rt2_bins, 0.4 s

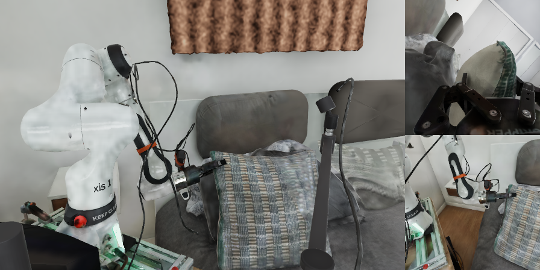R 549 -131 326, 74 -65 18, -59 -50 63, 77. Camera -457 -546 830, 84 43 -33, 45 -89 0

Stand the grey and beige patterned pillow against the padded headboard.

0 95 99 158 151 100 122 150
